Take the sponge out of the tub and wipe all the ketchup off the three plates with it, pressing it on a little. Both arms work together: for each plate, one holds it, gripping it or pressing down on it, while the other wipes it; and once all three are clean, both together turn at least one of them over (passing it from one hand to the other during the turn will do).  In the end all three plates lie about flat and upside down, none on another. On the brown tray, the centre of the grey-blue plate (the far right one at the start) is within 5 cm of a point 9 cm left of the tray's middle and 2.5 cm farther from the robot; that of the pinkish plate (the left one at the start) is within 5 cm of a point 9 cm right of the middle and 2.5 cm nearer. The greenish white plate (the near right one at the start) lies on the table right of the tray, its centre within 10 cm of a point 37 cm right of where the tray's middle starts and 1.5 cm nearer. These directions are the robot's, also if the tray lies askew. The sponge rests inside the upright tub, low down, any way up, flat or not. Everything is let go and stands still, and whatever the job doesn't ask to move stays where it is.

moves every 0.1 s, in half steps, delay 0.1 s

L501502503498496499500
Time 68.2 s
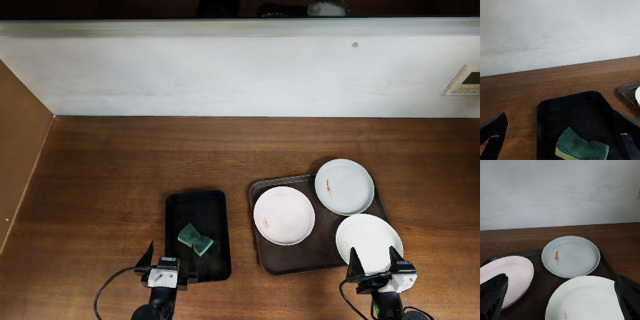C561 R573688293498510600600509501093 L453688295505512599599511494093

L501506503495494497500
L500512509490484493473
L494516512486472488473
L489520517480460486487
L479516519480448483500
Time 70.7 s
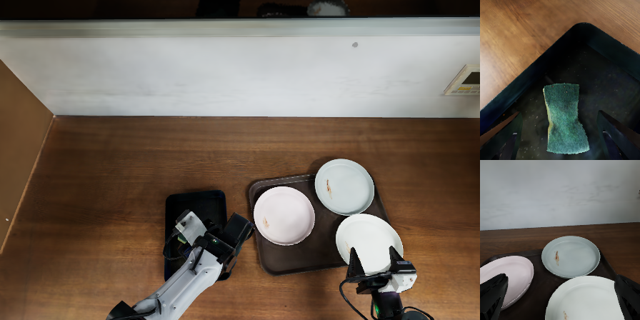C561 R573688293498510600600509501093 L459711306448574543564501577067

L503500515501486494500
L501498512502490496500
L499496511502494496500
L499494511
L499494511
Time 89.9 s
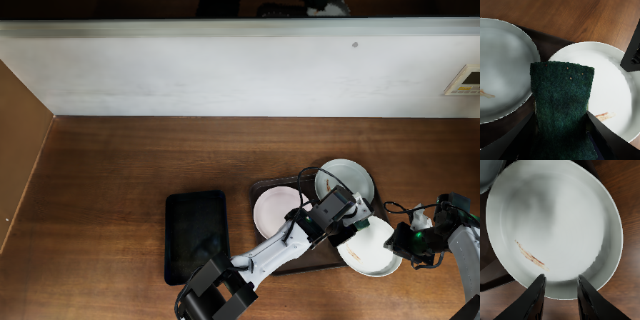C561 R595712296475597507586525455028 L570706312565573519538490408043

R554492487492506494500 L540526478497528501490
R548494489494504495500 L534528482497524501490
R539494493495502493500 L524528483496518503490
R537494494496502494500 L521528486496516503490
R532494494496502494500 L520528488496514503490
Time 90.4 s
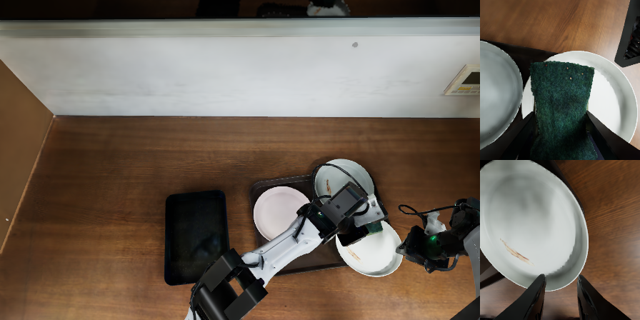C561 R601711293475597504584524451028 L576705310568573511527489404043

R535492493496502495500 L520530488496514503490
R535492493494502495500 L519532485496514503490
R537494494494502495500 L519532485498516504490
R531494496496502494500 L516532486498514504490
R526496498498500495500 L511532488498510504490
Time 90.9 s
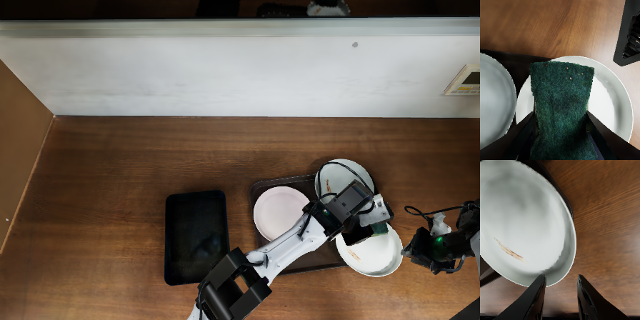C561 R604711292475597502583523448028 L579705309569572507522489403043

R522494500498500495500 L505532489498508504490
R521494499498500495500 L503532490496506503490
R521494499498500495500 L502532492496506503490
R521494499498500495500 L502534492496506503490
R515496501 L501530494498506504490
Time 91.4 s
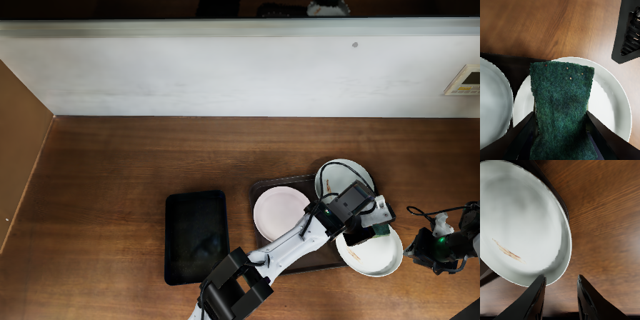C561 R605711291476597502583522448028 L580707308568573506521488403043

R509500500 L500520496
R504500500 L501508498
hold
hold
hold
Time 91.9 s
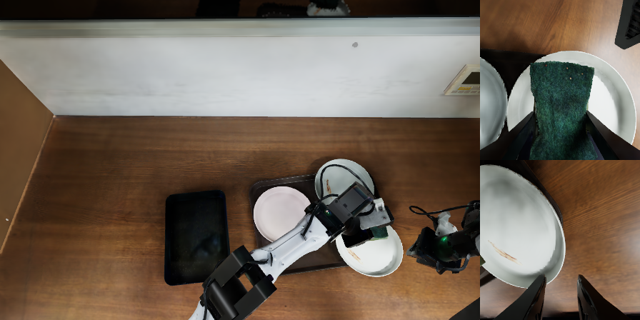C561 R607710292477597501583520448028 L580709308568573504519488402043

hold
R496516498
R493532496
R486558493500498500500
R475580487
R474576489494498504500
R475564492493498505500
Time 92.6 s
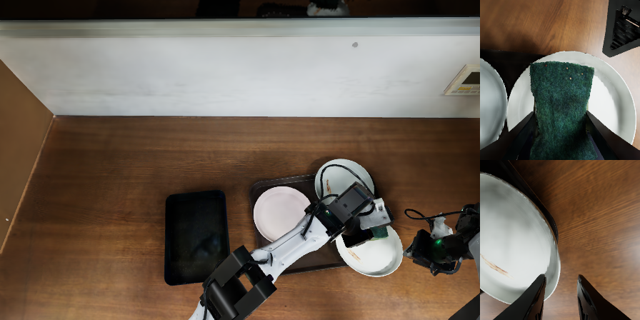C561 R607720292479598503584520449028 L580709308568573504519488402043

R479542496495498504500
R479528494
R479518494 L501510498
R479516494 L501518498
R480514494 L500536496
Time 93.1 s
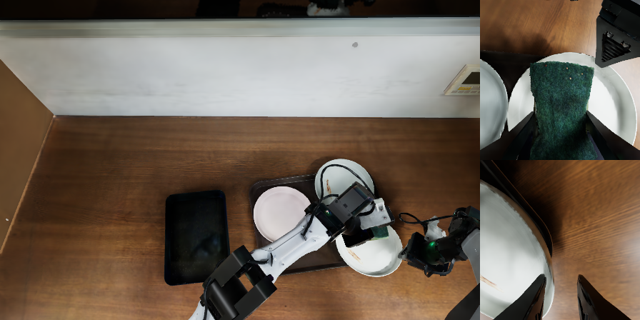C561 R607723292478598502584520449028 L581709308569572505518489402043

R480514494 L496554491
R480514494 L493570487495498506490
R480514494 L491576487495498506490
R483510494496500503472 L490572488495498506490
R490506497499502502472 L489566490495496506490
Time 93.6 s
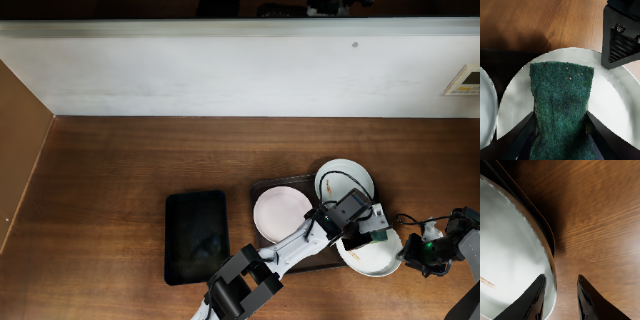C561 R605725292477597501584520449009 L582718307570571505517489402043

R496502500499502502492 L488560492495496506490
L487556491496496507490
L483556489496496507490
R499500497 L480556487497496505490
L473550482499488506490
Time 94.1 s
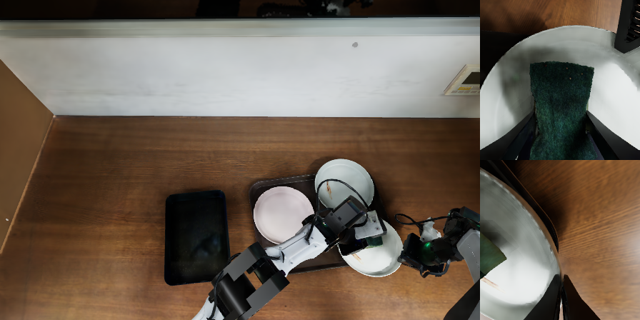C561 R604725292477597501583521448004 L582726306570571505517490402043

L465544476502482510490
L462540460499474515490
L460536446496468521490
L475536438492466521490
L489538434488466519490
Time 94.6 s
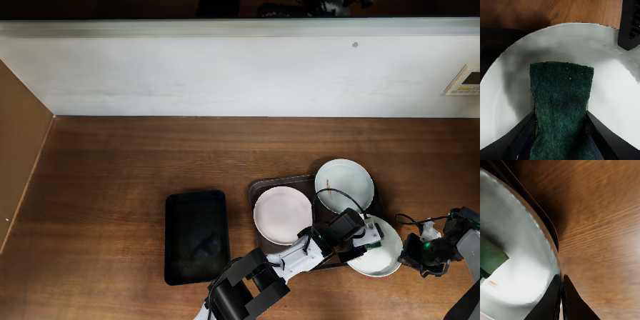C561 R604725292477597501583521448004 L581726303570569518529496404043

L495538444481472515490
L492538449477478511490
L479540467472494506490
L465540480470510502490
L462542496474522502490
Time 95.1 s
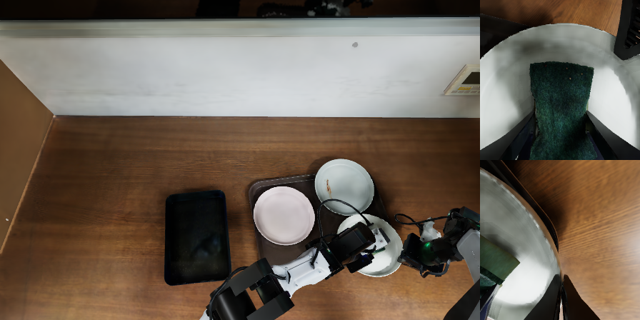C561 R604725292477597501583521448004 L583725300568570522538491408043

L460546509478528504490
L467546521487528507490
L476548533495526509490
L475546519503510513490
L469546500508496515490
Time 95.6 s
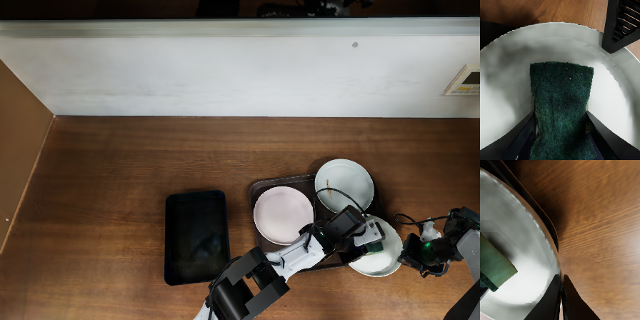C561 R604725292477597501583521448004 L582726302572569504521484403043

L469544477504480518490
L468540466502470519490
L479538458494464520490
L490536450488462519490
L503514459485468517490
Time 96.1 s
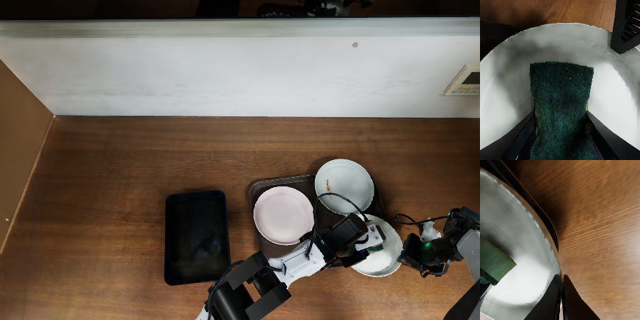C561 R604725292477597501583521448003 L582726302569570519534492406043

L513492466484476514490
L514466478487486509490
L507452495491490504490
L503440515496490500490
L504432522500490496490
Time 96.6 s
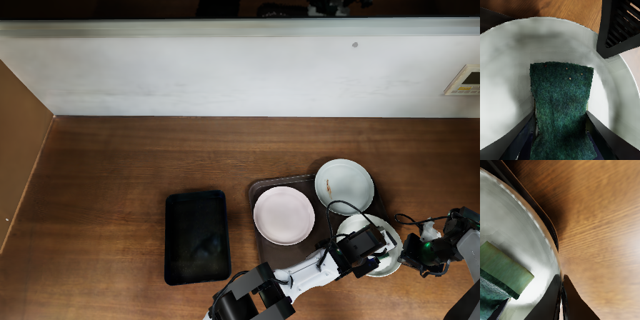C561 R604725292477597501583521448003 L584723296561577518541488410043

L503432524503492495490
L499434524503492495490
L497430523504492493490
L497430523504492493490
L496426525505492491490
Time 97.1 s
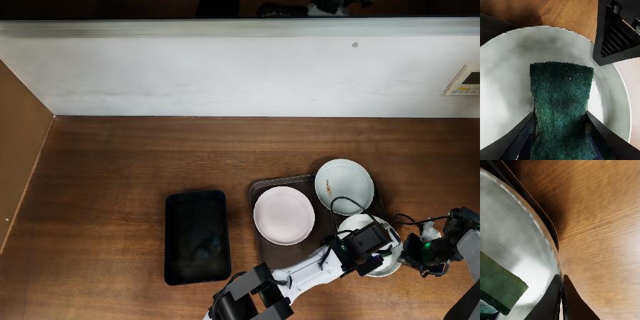C561 R604725292477597501583521448003 L584721296560579517542488410043

L498420526505492489490
L497416528505492489490
L495412527505492489490
L498414526505492489490
L499420524505492489490
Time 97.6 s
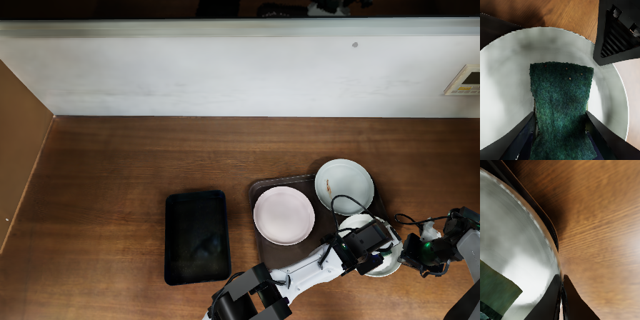C561 R604725292477597501583521448003 L584719297559579517542488410043

L500426522505494489490
L498432521505494489490
L498432521505492489490
L498432521505492489490
L497440519505494491490
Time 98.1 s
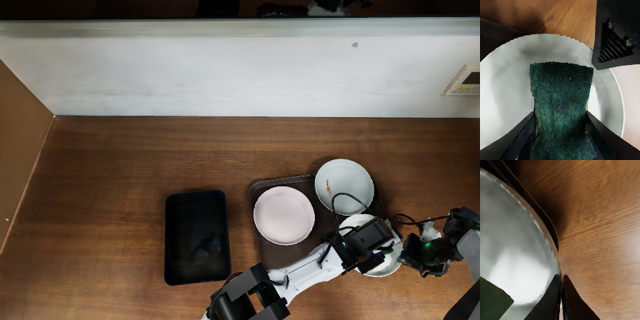C561 R604725292477597501583521448003 L584714298561577518543488410043

L499460515503496495490
L498488508
L497510501
L496514498
L496512498
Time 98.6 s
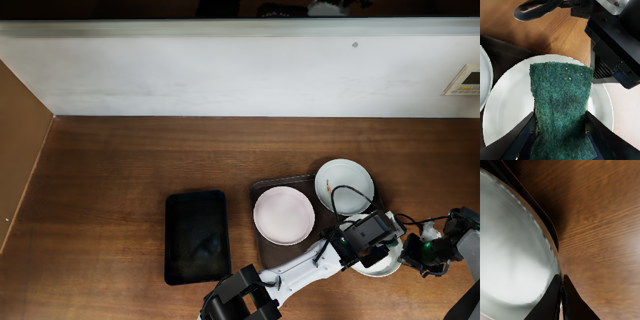C561 R604725292477597501583521448003 L584708300563575520544488411042

L496512498
L499512497
L499512497
L499512497
L499510497
L499510497
L499510497
R500500500500500500525 L495510509502498501490
R500500500500500500525 L493510523
R504496505501500498517 L485508551505494503490
R510490512 L479508577510490503490
R518470518 L477506594514490503490
R526452524 L478508596516492504490
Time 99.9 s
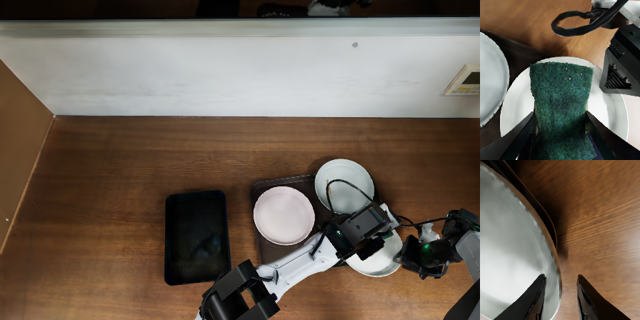C561 R603725290476597499583520448028 L581708309562574526549490413042

R528454528506500496500 L487508570513496505490
R530444538509500496500 L488508568513496505490
R526434538508500497500 L488506572513496505490
R526444538511502497500 L490508560512498504490
R513464558515502497500 L485510564512496504490
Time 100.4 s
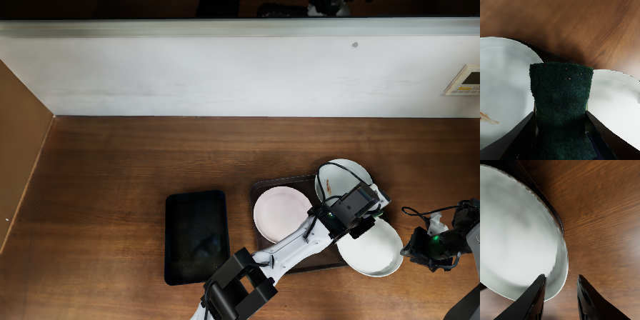C561 R607715295477597500584520450028 L578707323559573534553496415042

R493478575517502502500 L485510564512496504490
R489482584519504503500 L488508563512496504490
R480488593520506506500 L485508564512496504490
R478490601521508506500 L485508564511496505490
R473490605523508507500 L485508564511496505490
